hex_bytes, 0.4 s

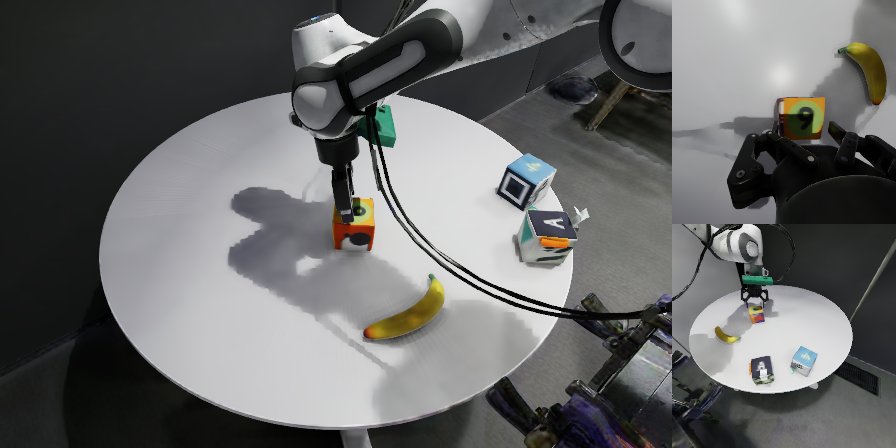R 29 596 643, 18 97 -14, -4 -14 -99, 84. Camera 679, 0 70 71, 100 -1 0

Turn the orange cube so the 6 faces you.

7FC7FE807800800800000
